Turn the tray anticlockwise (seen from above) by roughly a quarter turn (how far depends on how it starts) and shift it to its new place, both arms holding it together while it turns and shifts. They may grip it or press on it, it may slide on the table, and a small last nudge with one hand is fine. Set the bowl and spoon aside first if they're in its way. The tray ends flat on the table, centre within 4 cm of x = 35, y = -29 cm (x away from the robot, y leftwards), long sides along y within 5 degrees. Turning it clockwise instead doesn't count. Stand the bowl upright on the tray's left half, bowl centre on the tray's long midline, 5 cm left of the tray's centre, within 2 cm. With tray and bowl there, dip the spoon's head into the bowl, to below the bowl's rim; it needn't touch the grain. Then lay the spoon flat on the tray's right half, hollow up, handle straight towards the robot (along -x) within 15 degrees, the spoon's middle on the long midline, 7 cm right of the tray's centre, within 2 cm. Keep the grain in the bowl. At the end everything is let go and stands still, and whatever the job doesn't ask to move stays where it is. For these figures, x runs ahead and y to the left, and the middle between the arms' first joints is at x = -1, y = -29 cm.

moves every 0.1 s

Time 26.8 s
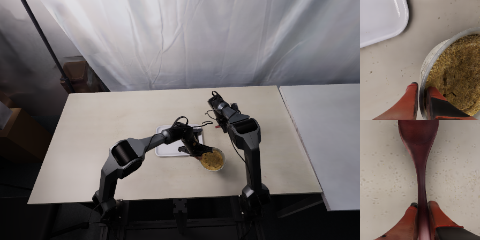C555 R559734401536593501506499400011 L520724349535593489591463479005

hold
L489501507500497500496
L478501514500494500496
L461502524500489500496
L450502531500486500496
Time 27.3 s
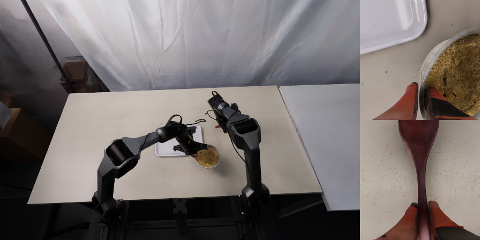C555 R559734401536593501506499400011 L512724353536593492592463487005

L444502535501484500496
L442502536501484500496
L442502535501485500496
L442503534500485500496
L442503533500485501496
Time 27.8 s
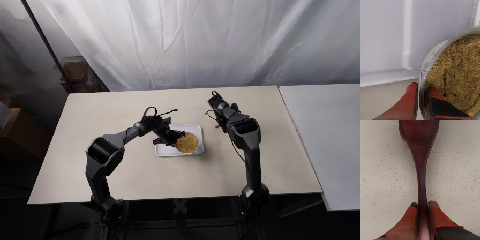C555 R559734401536593501506499400011 L488723368538593502592463510005

L442503532500485501496
L445507530500486501496
L448511528500487500496
L466520517499492500496
L482529507499496500496
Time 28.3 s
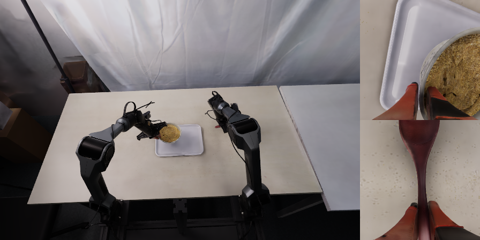C555 R559734401536593501506499400011 L468726380537592511588461527005

L494531499
L498528495
L499518495
L499511496
L499508496
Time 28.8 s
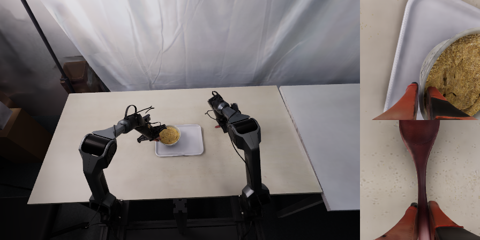C555 R559734401536593501506499400011 L467732381537592511588461528005

L499508495
L498508495497501501496
L498507495
L499504496
L499503497
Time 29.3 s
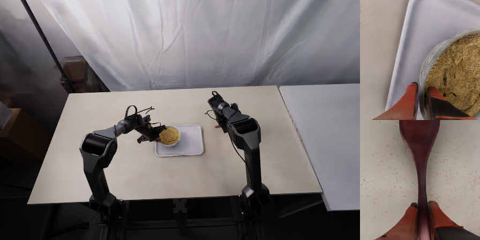C555 R559734401536593501506499400011 L467733380537592510588462528005

L499503497
L499502497
L499502497
L500502498
L500502499
L499502499
L499502499
L500502499
L500502499
L500502499
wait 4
R487495493498488501490 L500500499500500501526
R473491486497475501490 L500499499500500501526
R456484478496460502490 L496485499500500500517
R442479475496450504490 L493470499
R437476474495445505490 L485457496503501503500
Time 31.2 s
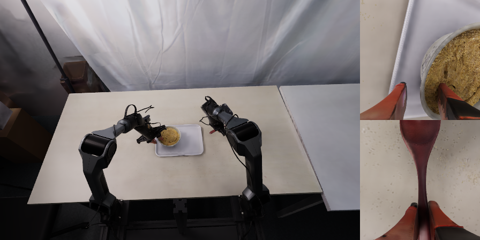C555 R546729392532594509548492413011 L467730378537593507588463529029

R436476473495443505490 L477448495506501505500
R437477472495443505490 L458458487510502514505
R436478471495443505490 L443470479513504521505
R436479470495444505490 L433481473515504526506
R436479469495444505490 L429485471515504528500
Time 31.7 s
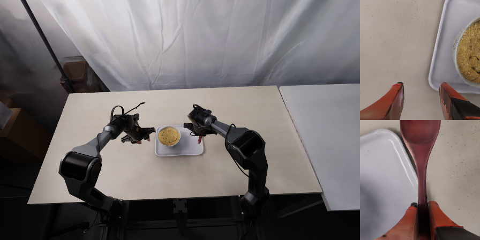C555 R521720379514597517596491474011 L448717369515598516596482520036

R437482469495444505490 L438486477515503524500
R436484469495443505490 L448486484514503520500
R437491471494445505490 L469489493510502512500
R439498472492448504490 L485492500507501506500
R457514484490465500490 L494494504505500502500
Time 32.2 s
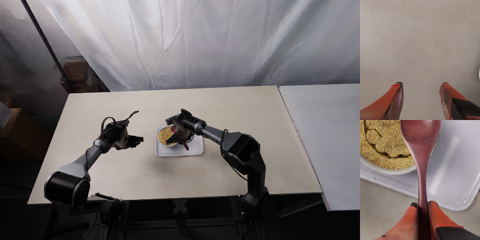C555 R496717367496599510587498549011 L433714362495597525599501516037

R474526494489481497490 L497495504505500500500
R489528500493493496490 L498495503504500500500
R495524501496498498490 L498495504504501500500
R497512501 L499496503503500500500
R496505501 L499497502
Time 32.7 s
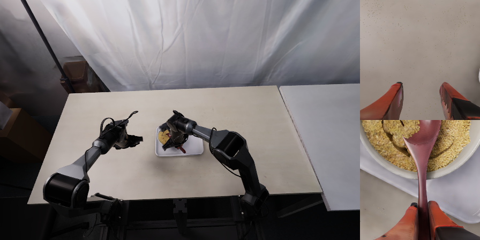C555 R493725366501600501582499558011 L433713363495596528599501516037

R497503501
R497503501
R497503501
R497503501
R497502501
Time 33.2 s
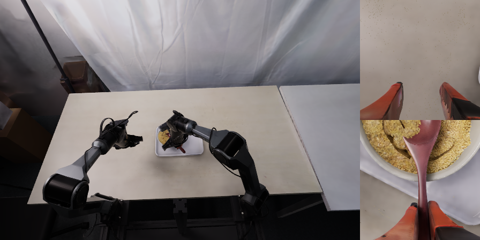C555 R493725366500600502582499558011 L433713363495596528599501516037

R498502500
hold
hold
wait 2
R505481497505501503490
R509462495510503506490
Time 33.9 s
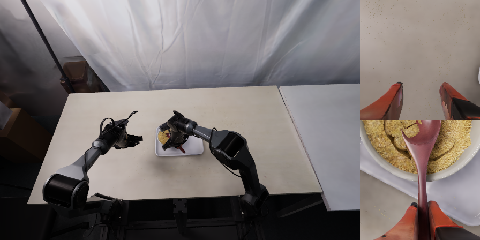C555 R493724366499600503582499558011 L433713363495596528599501516037

R527471511516519507490
R540486531522535508490
R546518541521541507490
R544539542519539506490
R530543530514527505490
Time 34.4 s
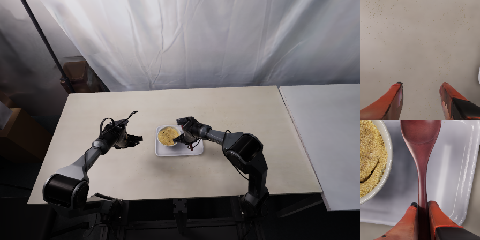C555 R508729376498596527598497517011 L433713363495596528599501516037

R517542521510518504490
R507530513506509503490
R502519508504504502490
R501510506503501501490
R501507504
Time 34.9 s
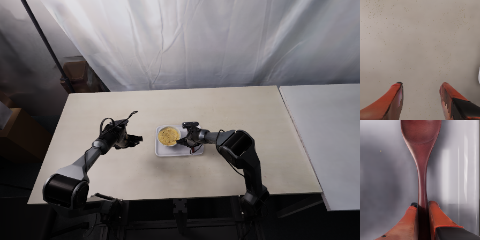C555 R511741379500595533600498507011 L433713363495596528599501516037

R501503503
R501500503
R501499502
R502499501
R502499501
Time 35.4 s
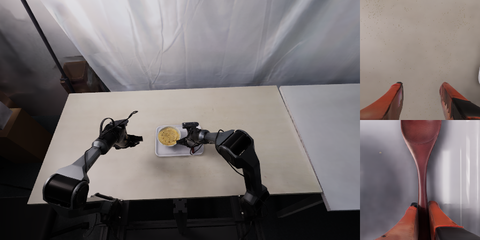C555 R511742380499594534600499507011 L433713363495596528599501516037

R502499501
R502499501
hold
hold
R501498500500500500522
